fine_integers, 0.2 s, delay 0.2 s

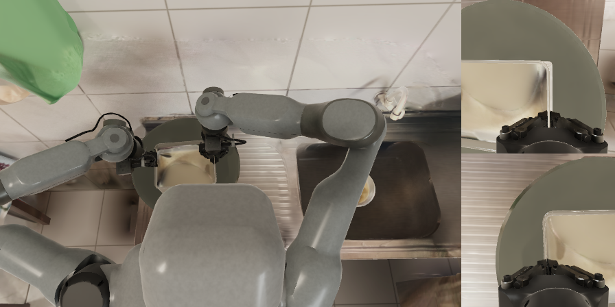R 400 -21 270, -7 1 -100, -5 100 1, 4. L 393 178 264, 14 -19 -97, -5 98 -20, 6. Camera -14 -49 1293, 40 -2 -92, -2 -100 2
40012,-2057,26959,747,-30701,-131,359,39317,17779,26396,-905,29950,-2995,563

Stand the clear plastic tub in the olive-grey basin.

40335,-2270,26152,579,-30752,-207,0,39758,17671,25975,-891,29818,-3037,0
